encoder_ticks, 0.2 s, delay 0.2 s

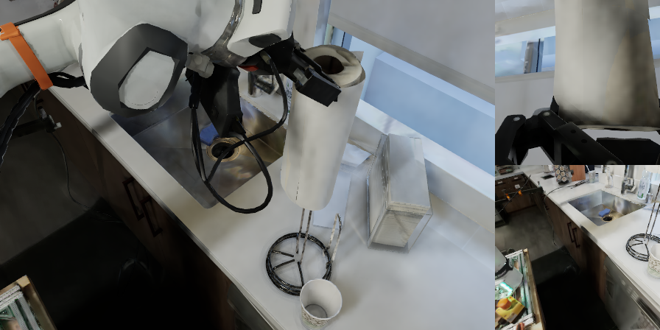R joints 13 -9 -28 -94 -6 137 1, 649 -219 579, 75 -24 -62, 30 95 -1, 82. Camera 259 -501 932, 42 50 -76, 76 -65 0
2191,1948,1724,984,1980,3612,2061,82

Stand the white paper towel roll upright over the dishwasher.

2181,2031,1720,1171,2011,3504,2074,42
